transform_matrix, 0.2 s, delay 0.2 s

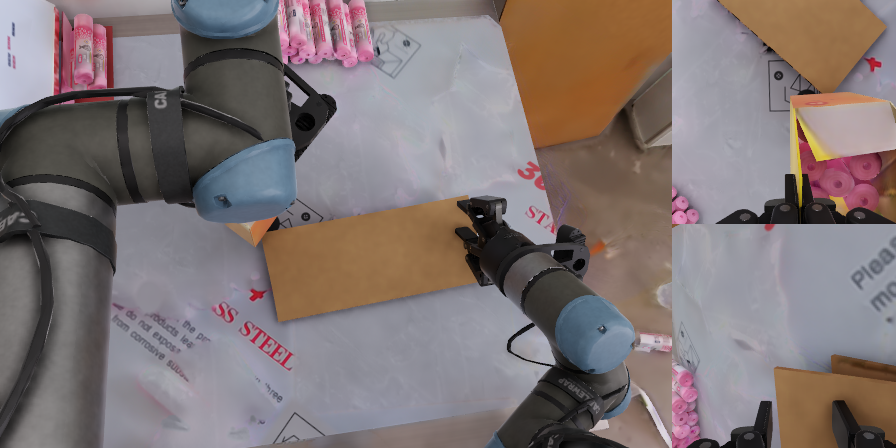R 568 -81 52, 69 19 -70, -70 -8 -71, 43. L 604 238 224, 8 -2 -100, -80 60 -7, 3. Camera 284 197 865, 32 -9 -94, -3 -100 9
right matrix: 0.191 -0.698 0.690 0.568 -0.979 -0.081 0.189 -0.081 -0.076 -0.711 -0.699 0.052; gripper: 0.043
left matrix: -0.596 -0.799 0.079 0.604 -0.802 0.596 -0.016 0.238 -0.035 -0.073 -0.997 0.224; gripper: 0.003

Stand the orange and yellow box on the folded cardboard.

left matrix: -0.088 -0.987 0.132 0.565 -0.996 0.090 0.007 0.139 -0.019 -0.130 -0.991 0.226; gripper: 0.000
